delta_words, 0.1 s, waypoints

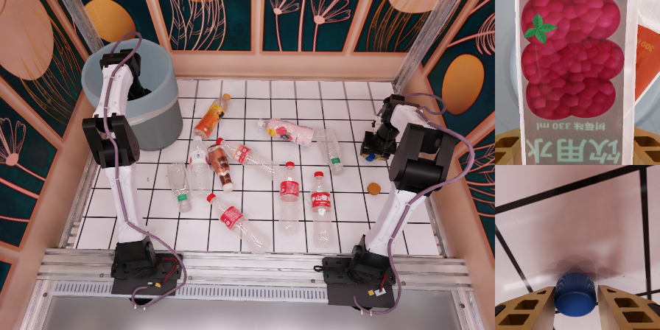R 418 882 522, 1 100 2, 96 -1 -28, 30. L -359 807 642, -5 100 6, 55 -2 84, 51. Camera 903, -1 87 48, 100 1 0

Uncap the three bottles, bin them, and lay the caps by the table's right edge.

R left 4 down 3 near 9 tipnear 2 tipleft 1 close 4 L left 3 down 2 away 1 tipaway 1 ccw 1 close 3
